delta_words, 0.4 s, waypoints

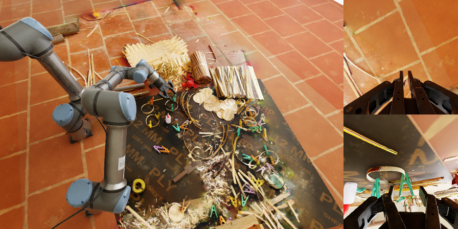R 8 1000 762, 68 64 -36, 53 -8 85, 56. L -1032 773 960, 0 100 0, -100 0 6, 12. Camera 1051, 0 85 52, 100 0 0

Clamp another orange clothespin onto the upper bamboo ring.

R right 4 up 48 near 12 tipaway 2 ccw 2 tipleft 4 close 1 L right 0 tipaway 0 close 1
